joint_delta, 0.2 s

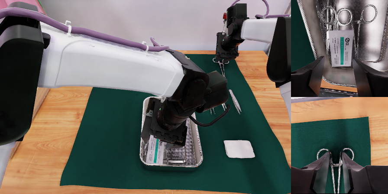R joints 0 149 126 -23 6 4, 640 -317 26, 69 -10 -72, -12 -99 2, 25. L joints -64 124 96 -61 -24 -54, 211 -31 50, 36 16 -92, -13 -97 -22, 54. Camera -69 -10 494, 71 2 -70, 2 -100 -1

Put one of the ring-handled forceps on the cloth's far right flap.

R499511504512485499475 L500500500500500500501
